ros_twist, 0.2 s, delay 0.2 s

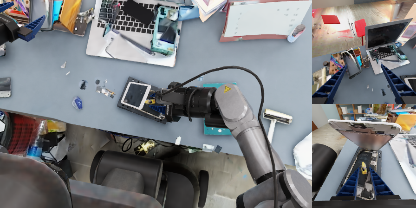R 270 -36 28, -5 85 -53, 100 6 0, 30. L 430 315 253, 76 -21 -61, -27 -96 0, 101. Camera 183 -169 863, 9 15 -98, 17 -98 -13

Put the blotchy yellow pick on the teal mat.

right_twist: {linear: {x: 0.002, y: 0.000, z: -0.008}, angular: {x: 0.00, y: -0.01, z: -0.02}}
right_gripper: {position: 0.023}
left_twist: {linear: {x: 0.000, y: 0.000, z: 0.000}, angular: {x: 0.00, y: 0.00, z: 0.00}}
left_gripper: {position: 0.101}
